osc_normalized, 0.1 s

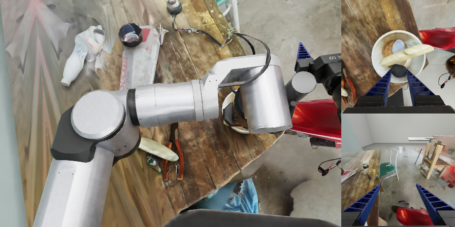R 542 -230 191, 96 12 -27, 13 -99 1, 103. L 399 -65 50, 24 0 -97, 1 -100 0, 43. Camera 144 -2 714, 38 20 -90, 8 -98 -18

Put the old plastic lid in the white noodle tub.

[0.000, 0.000, 0.000, 0.000, 0.000, 0.000, -1.00, 0.001, 0.003, 0.006, 0.000, 0.000, 0.000, -0.12]
